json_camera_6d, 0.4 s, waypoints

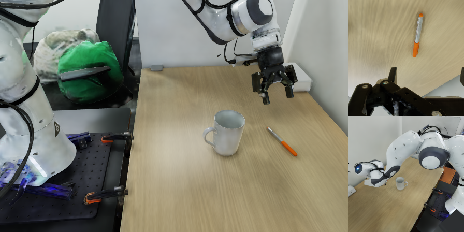R 334 -46 723, 23 97 6, 93 -24 27, 89. Camera 551, -2 -77 -63
{"arm": {"position": [0.334, -0.046, 0.723], "rotation": [-0.281, 0.006, 0.960, 0.932, -0.238, 0.274], "gripper": 0.089}}

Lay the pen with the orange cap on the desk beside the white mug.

{"arm": {"position": [0.334, -0.046, 0.724], "rotation": [-0.282, 0.000, 0.959, 0.931, -0.242, 0.274], "gripper": 0.089}}
